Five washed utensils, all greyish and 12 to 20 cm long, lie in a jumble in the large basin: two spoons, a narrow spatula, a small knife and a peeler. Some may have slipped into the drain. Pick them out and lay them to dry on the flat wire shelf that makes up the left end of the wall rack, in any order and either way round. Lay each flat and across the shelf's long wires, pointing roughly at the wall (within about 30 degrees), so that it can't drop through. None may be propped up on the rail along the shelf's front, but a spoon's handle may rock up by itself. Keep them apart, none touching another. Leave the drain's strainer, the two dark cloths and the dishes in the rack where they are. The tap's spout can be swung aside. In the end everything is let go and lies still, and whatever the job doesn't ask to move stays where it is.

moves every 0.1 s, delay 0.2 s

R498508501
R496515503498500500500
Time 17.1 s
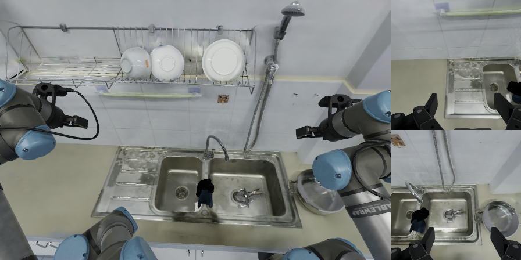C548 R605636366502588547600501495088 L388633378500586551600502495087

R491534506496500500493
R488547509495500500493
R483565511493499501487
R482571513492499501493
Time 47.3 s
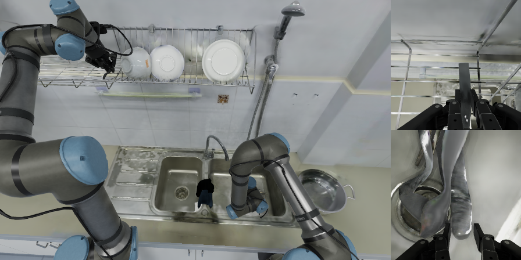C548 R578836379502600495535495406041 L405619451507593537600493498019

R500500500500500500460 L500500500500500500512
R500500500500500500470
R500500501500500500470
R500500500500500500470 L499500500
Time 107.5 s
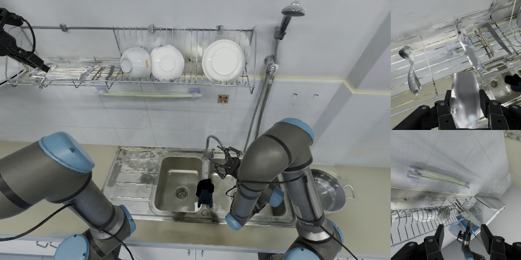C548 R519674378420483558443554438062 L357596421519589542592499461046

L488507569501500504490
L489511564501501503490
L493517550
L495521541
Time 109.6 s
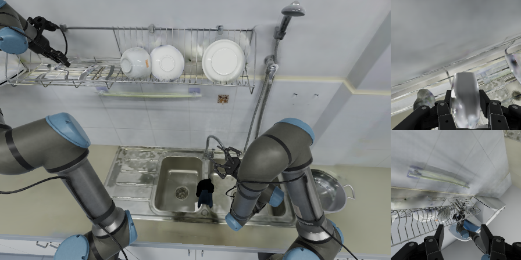C548 R519674378420483558443554438062 L349617462513589543592505461046

L500505500
hold
hold
hold
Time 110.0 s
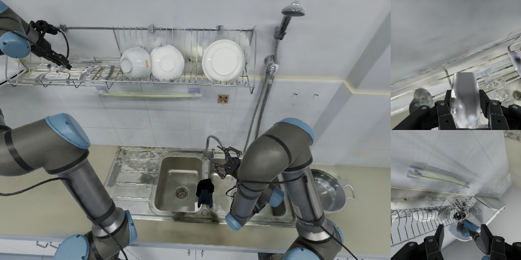C548 R519674378420483558443554438062 L349620462513589543592505461046

hold
L500499500501500500514
L500499500501500500512
L500499500500500500512
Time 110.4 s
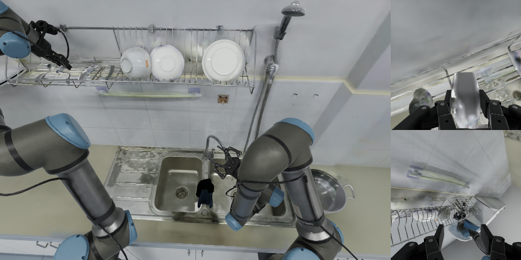C548 R519674378420483558443554438062 L349620462513589543592505461046

L499500500500500500505
hold
hold
L500496500
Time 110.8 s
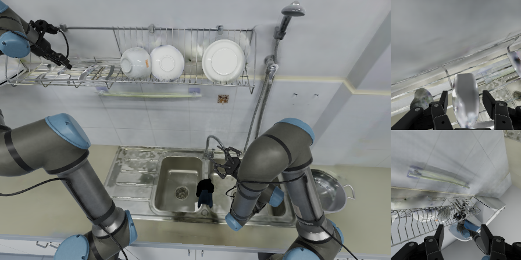C548 R519674378420483558443554438062 L349620462513589544592506461058

L500494499
L500488500
L501486500
L501478498
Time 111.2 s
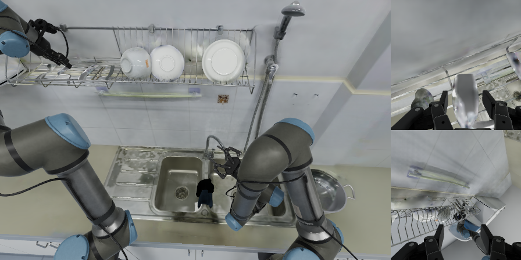C548 R519674378420483558443554438062 L349618461513589544592506461058

L501475495
L500469488
L498468483499499500500
L498471471499497499500
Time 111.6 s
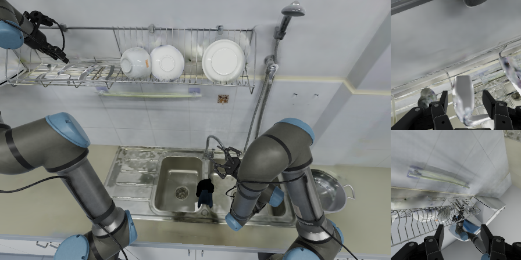C548 R519674378420483558443554438062 L350611460513589544592506461058

L498475463499494499500
L497485452499491499495
L498489448499489499495
L497495444499488499493
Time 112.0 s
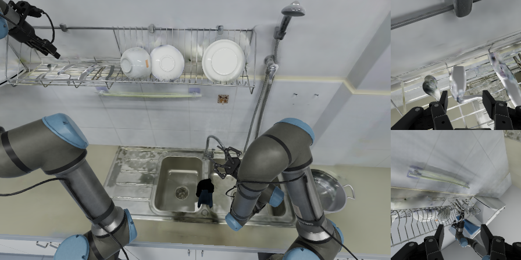C548 R519674378420483558443554438062 L349600449512589544594504465057

L498495444498488499500
L497496443498488499495
L497496443498488498500
L497497448499489498495
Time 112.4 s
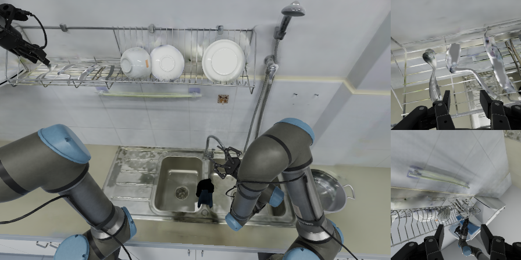C548 R519674378420483558443554438062 L349597429507590543598503479050

L498496454499490499500
L499498468499493500500
L499499478499495500500
L500500491
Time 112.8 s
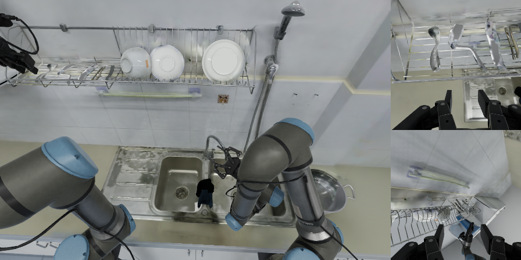C548 R519674378420483558443554438062 L349596413503590543600501491045

L500500496
hold
hold
hold
